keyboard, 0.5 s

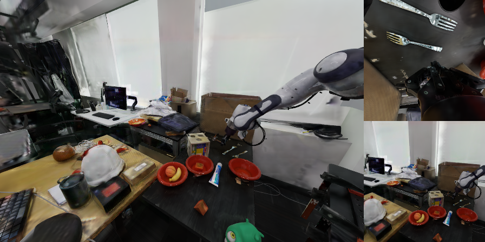R 331 503 785, -24 96 12, -65 -6 -76, 15. Camera 565, 0 36 93, 100 -1 0

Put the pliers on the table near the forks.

> f22 w3 x12
